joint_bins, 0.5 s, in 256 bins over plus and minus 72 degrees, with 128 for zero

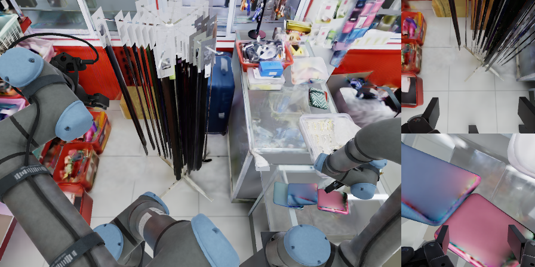R joints -123 -123 -130 -20 95 -60, 308 -637 92, 2 9 -100, 44 -90 -7, 67. L joints -45 -54 -111 -85 71 40, 371 365 614, 45 -2 -89, 0 -100 2, 87. Camera -134 36 1196, 57 -2 -82, -1 -100 2

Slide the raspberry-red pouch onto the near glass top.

128 129 134 123 121 173 197 128 128 128 128 128 128 253
